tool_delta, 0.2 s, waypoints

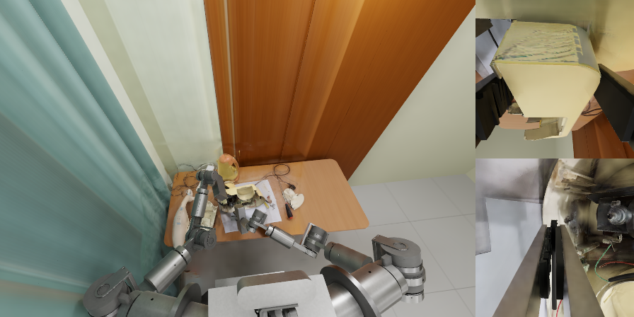R -54 1296 582, -32 70 63, -13 -70 71, 4. L -92 1188 677, 49 86 12, -24 0 97, 55. Camera 1350, -2 77 63, 100 3 0

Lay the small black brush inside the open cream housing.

R501503511500500500496 L500500500500500500490
